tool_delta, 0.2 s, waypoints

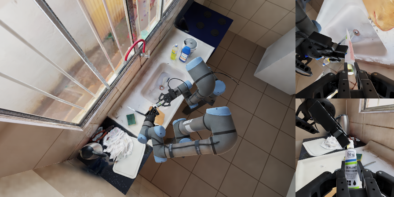R 83 1210 281, -83 23 -52, -53 -1 85, 27. L 48 1176 245, 29 52 81, -80 59 -9, 15. Camera 1474, 0 96 27, 100 0 0

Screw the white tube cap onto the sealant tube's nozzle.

R500500500500500500473 L500505501528500542485
